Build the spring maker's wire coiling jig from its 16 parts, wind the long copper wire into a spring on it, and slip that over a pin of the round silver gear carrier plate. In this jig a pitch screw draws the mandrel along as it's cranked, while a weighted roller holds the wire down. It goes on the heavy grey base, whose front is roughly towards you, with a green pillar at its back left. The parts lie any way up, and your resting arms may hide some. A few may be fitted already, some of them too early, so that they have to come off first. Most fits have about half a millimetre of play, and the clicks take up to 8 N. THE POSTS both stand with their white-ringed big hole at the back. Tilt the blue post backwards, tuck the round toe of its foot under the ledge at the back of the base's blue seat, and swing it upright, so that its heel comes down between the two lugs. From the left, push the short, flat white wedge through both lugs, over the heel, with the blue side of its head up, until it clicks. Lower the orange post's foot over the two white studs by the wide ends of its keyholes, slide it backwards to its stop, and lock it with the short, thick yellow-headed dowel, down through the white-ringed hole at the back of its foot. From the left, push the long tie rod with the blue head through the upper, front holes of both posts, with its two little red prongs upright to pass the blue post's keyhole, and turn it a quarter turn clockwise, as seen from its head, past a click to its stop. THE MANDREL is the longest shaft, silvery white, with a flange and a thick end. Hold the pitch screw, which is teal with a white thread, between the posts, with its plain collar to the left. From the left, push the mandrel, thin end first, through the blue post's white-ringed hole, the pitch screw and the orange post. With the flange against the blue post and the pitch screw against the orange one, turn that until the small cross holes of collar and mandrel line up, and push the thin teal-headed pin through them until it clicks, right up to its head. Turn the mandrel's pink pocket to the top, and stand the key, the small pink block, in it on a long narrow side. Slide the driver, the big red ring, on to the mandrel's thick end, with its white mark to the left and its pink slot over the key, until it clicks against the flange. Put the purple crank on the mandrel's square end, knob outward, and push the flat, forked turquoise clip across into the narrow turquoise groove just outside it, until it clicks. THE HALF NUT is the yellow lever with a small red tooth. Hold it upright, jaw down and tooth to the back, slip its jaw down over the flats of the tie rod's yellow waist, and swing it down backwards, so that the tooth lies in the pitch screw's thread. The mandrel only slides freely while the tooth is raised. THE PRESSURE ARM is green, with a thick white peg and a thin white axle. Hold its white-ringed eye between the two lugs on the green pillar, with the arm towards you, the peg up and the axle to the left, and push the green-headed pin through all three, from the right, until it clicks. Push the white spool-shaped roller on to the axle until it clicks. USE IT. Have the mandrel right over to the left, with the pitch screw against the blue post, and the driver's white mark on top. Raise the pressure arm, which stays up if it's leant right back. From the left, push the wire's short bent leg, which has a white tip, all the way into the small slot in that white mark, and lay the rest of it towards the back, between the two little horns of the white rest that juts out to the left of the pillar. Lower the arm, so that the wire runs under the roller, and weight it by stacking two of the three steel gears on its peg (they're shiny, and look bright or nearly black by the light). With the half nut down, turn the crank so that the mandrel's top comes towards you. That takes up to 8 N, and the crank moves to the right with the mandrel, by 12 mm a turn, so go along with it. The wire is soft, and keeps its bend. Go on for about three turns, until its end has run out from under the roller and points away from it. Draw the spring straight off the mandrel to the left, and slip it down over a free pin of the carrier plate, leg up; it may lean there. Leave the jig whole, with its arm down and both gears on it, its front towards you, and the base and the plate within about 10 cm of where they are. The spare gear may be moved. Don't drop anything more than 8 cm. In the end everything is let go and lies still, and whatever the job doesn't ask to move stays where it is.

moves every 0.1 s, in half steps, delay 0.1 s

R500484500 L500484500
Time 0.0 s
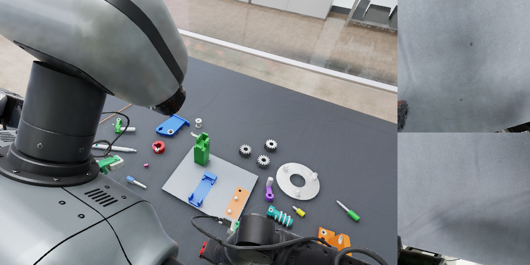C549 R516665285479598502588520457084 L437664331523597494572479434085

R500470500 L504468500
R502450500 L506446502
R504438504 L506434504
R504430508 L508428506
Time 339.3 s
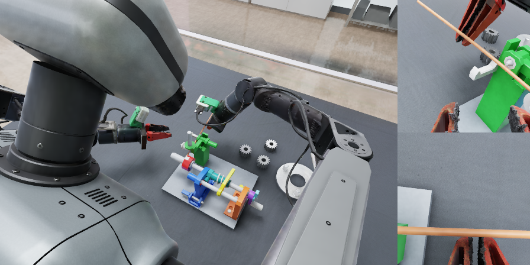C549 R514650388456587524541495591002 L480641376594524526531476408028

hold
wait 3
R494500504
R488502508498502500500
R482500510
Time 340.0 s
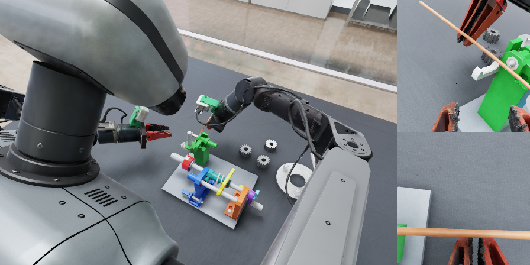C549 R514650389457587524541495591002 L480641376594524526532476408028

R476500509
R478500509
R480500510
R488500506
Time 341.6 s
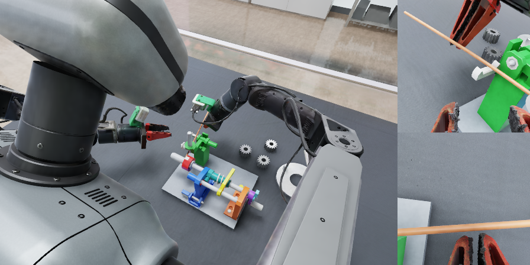C549 R511650390457587523541496591002 L480641376594524526532476408028

hold
R508484498
R514468494
R524456493500496496540
R532450493502492492540
R544452485506478484540
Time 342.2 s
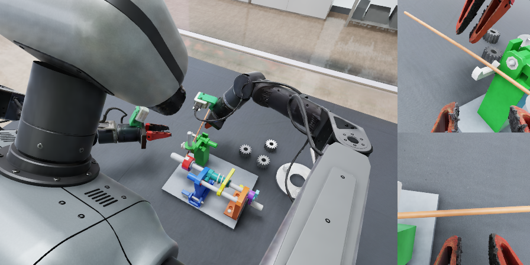C549 R513646388457588521539497592024 L480641376594524526532476408028

R555456475507468476524
R575470466507458466511
R589480458509448460500
R597498450509444458500
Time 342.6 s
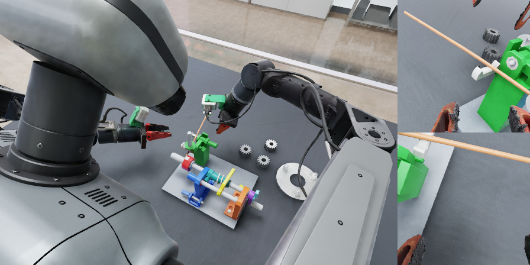C549 R524640381469594514512489599056 L480641376594524526532476408028

R599512444507442458500
R599528444505442456500
R597536446505442458500
R583550450505446462500
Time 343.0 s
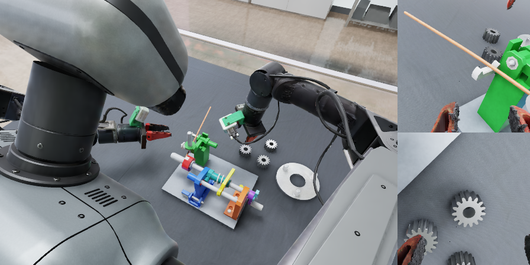C549 R542642372494599512465487593056 L480641376594524526532476408028

R577558454505452464500
R559562465503460470500
R543564473501468476500
R522552487498478486500
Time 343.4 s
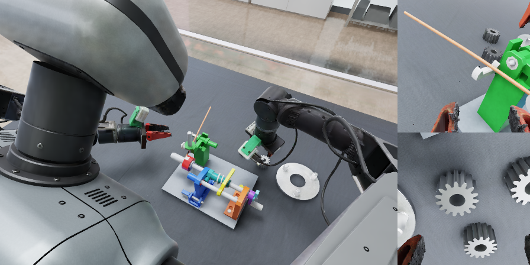C549 R556651366514597517434496575056 L480641376594524526532476408028

R506542494498486492500
R500522500500494496500
R496510500
R496504502
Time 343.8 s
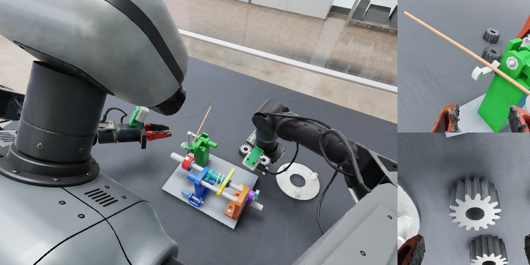C549 R558658364518597518428500569056 L480641376594524526532476408028

R496502502
R498502502
R496502502
R496500502
R496500502
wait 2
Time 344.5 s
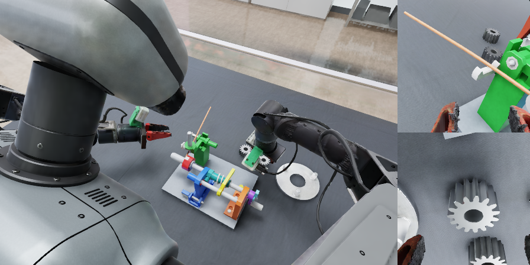C549 R558658364518597518428500569056 L480641376594524526532476408028

hold
R502512504
R504524508
R504542510
R504554510
R502552506
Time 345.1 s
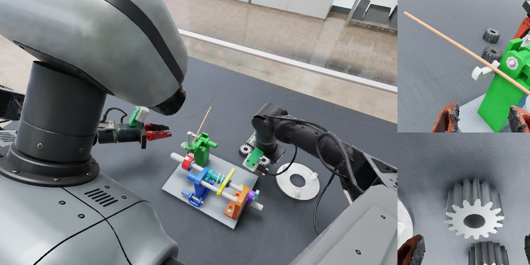C549 R560663366519596519428501569056 L480641376594524526532476408028

R500546504
R498532504
R498524502
R498512502
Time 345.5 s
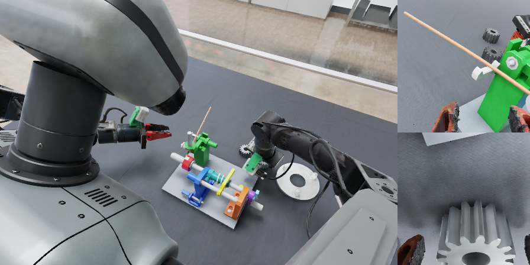C549 R561670367519597518428501569056 L480641376594524526532476408028

R498504500
R498500500502498502460
R498500500502498502460
R502500500500500500460
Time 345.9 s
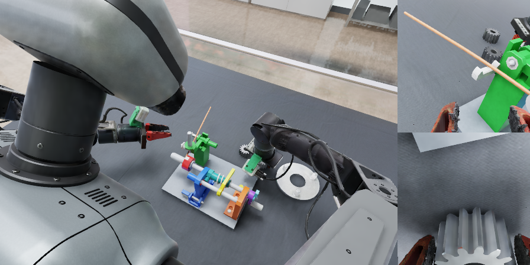C549 R560671368518597518428501569043 L480641376594524526532476408028

R502500500500500500460
R500500500500500500460
R500500500500500500460
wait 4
R502482498
R504464496500502500490
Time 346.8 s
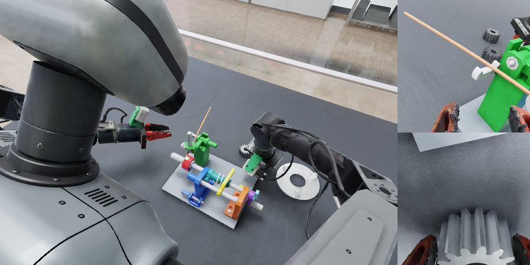C549 R560671367518597518427500569042 L480641376594524526532476408028

R500440500500492500490
R502420508502482496490
R480398510504470496490
R458384505504462496490
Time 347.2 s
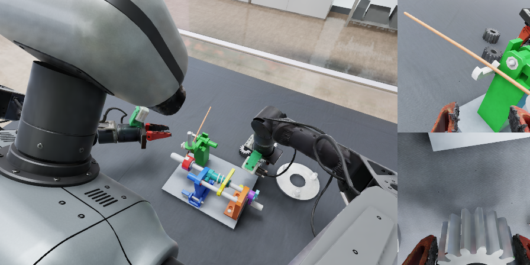C549 R557663366515597518421500562042 L480641376594524526532476408028

R434376504504456498490
R420374508506452498490
R412378508506452498490
R402382508506450498490
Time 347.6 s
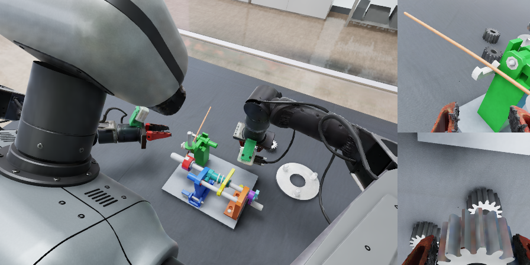C549 R543643364507597521407499536042 L480641376594524526532476408028

R396388505506448498490
R392390503508448498490
R388398503508446498490
R386404501506442496490
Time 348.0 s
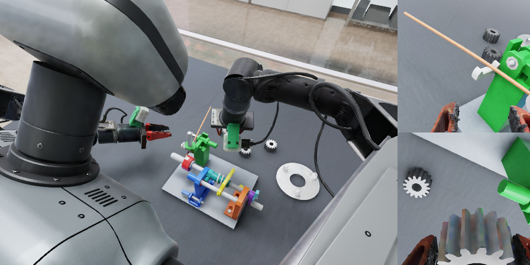C549 R523625363498597523400498502042 L480641376594524526532476408028

R394422503506446498490
R402436504506450498490
R424468502504458498490
R440490501502464498490
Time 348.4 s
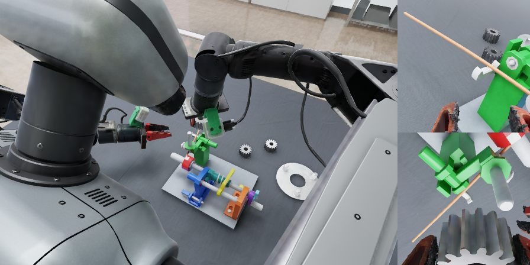C549 R504614362490597522406498466042 L480641376594524526532476408028

R466508503502476500490
R482518504504484500490
R494514504502492500490
R498506500
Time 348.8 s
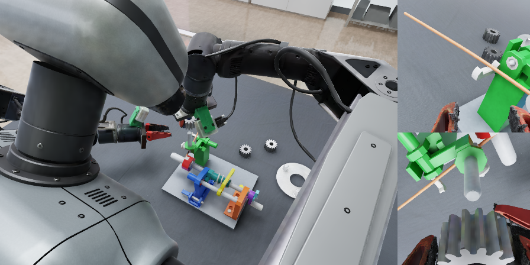C549 R498614362487597522412499452042 L480641376594524526532476408028

hold
R500496504
R500496504
R500496502
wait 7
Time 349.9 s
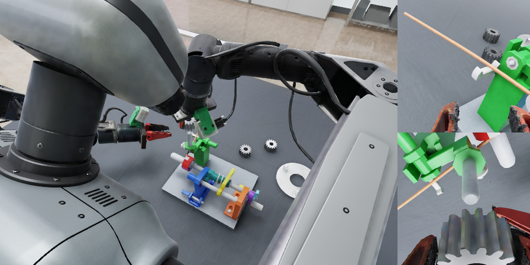C549 R497615362486597522413499451042 L480641376594524526532476408028

R500510500
R502520498
R504528496
R506534494498502498490
R506532494500500498490
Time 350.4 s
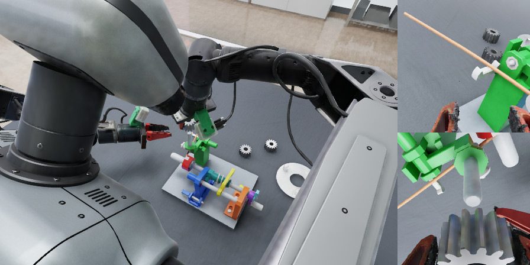C549 R497617363486596523413499450042 L480641376594524526532476408028

R504530496
R502528496
R504526496
R506526496
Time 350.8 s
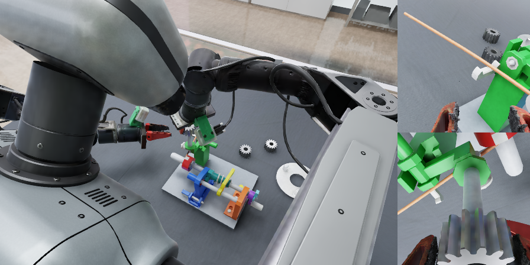C549 R497622363486596524413500450042 L480641376594524526532476408028

R506524496
R506518496
R506512496
R506506498
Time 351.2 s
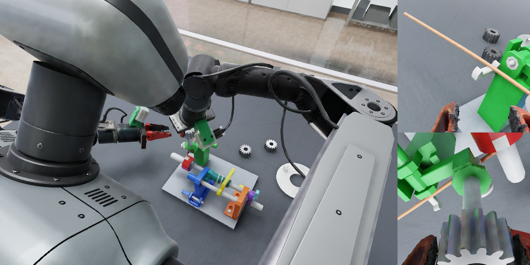C549 R497625362486596523413500450042 L480641376594524526532476408028

R506506498
R506506498
R506506498
R504504498
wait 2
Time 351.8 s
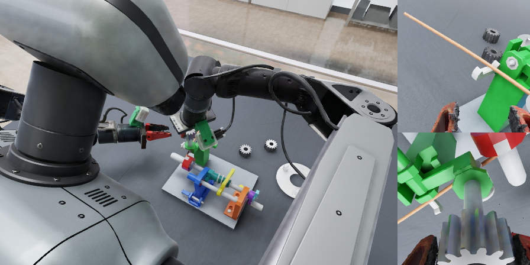C549 R498625362487596523413500450042 L480641376594524526532476408028

hold
R500512500
R498522502
R496532500
R496538498
R496540496
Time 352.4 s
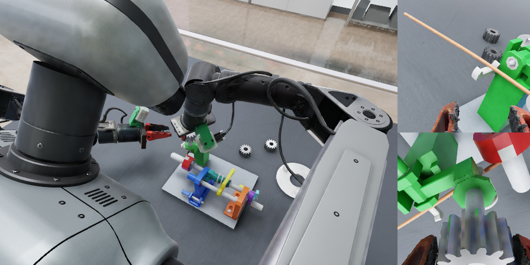C549 R498629362487596524413500450042 L480641376594524526532476408028

R496540496
R498534498
R502530498
R502518498
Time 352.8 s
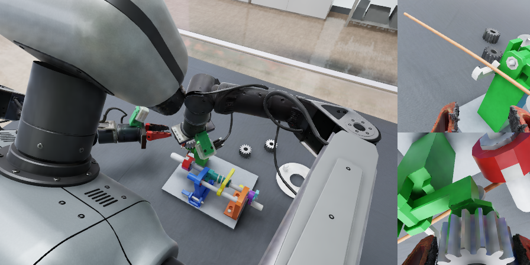C549 R498636362487596523413500450042 L480641376594524526532476408028

R502508498
hold
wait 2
R502500500500500500514
R502500500500500500510
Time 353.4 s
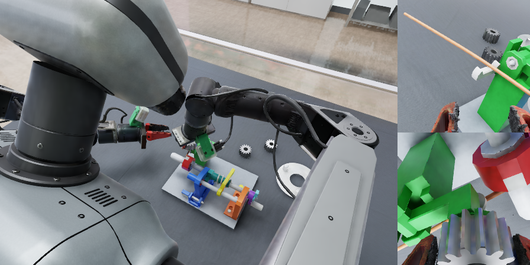C549 R498638362487596523413500450042 L480641376594524526532476408028

R502500500500500500508
hold
R500482494
R500462490
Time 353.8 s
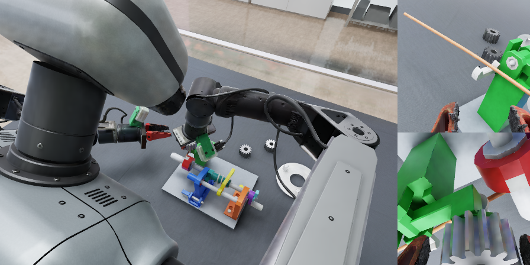C549 R498637362487596523413500450050 L480641376594524526532476408028

R506444488502500500507
R508434490504500500507
R524440497512500498505
R536448503518502494500
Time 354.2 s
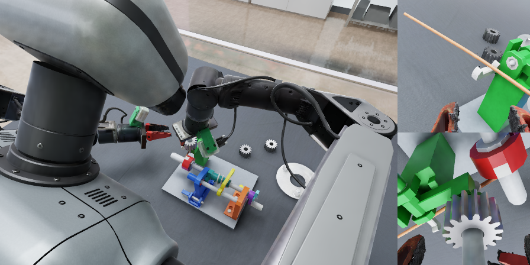C549 R499628359487596524414500450056 L480641376594524526532476408028

R560476507514516498500
R574498512508526502500
R603530523502540506500
R619554529498552510500
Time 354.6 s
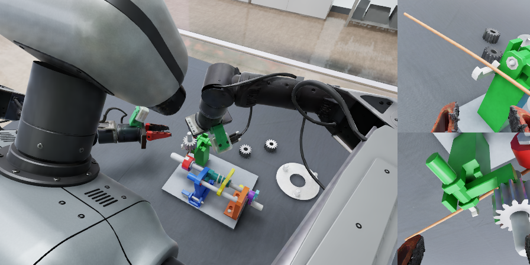C549 R510624362491594533409505460057 L480641376594524526532476408028

R625580531494558510500
R619594531490558508500
R599604528488552506500
R581606528488548504500
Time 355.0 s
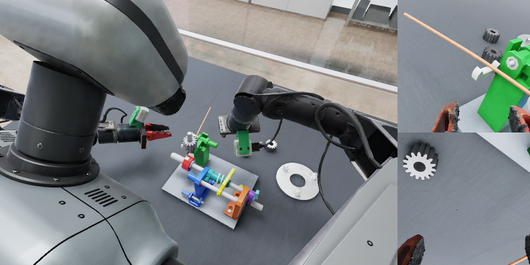C549 R533637370499594533400500495057 L480641376594524526532476408028

R553598521490538502500
R532588519490528502500
R504566512492516504500
R492548510494512504500
